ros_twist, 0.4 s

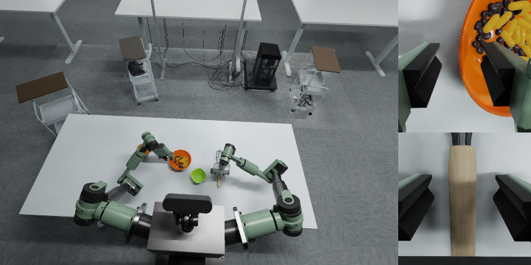R 389 -173 25, 18 -1 -98, -4 -100 0, 50. L 464 183 61, 6 -29 -96, 0 -96 29, 34. Camera -187 -33 1391, 55 1 -83, 5 -100 2

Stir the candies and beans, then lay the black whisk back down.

right_twist: {linear: {x: -0.007, y: -0.001, z: 0.023}, angular: {x: 0.00, y: 0.00, z: 0.00}}
right_gripper: {position: 0.051}
left_twist: {linear: {x: -0.001, y: 0.007, z: 0.025}, angular: {x: 0.00, y: 0.00, z: 0.00}}
left_gripper: {position: 0.036}
